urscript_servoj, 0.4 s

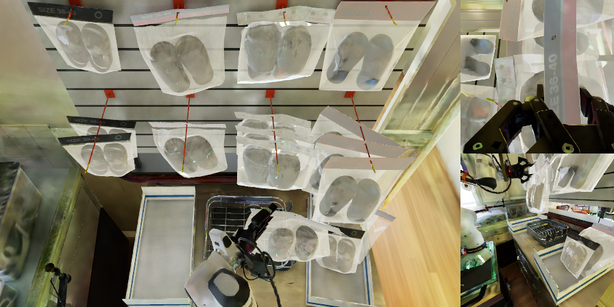R joints -7 -49 4 -149 -101 144 18, 468 -114 558, 76 -65 0, 2 2 -100, 40. Camera -16 2 1504, 59 2 -80, 3 -100 0
servoj([-0.1243, -0.8622, 0.0622, -2.5934, -1.7597, 2.5120, 0.3059])
rq_move(132)

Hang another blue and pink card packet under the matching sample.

servoj([-0.0772, -0.8834, 0.1801, -2.5834, -1.5941, 2.4217, 0.2038])
rq_move(255)
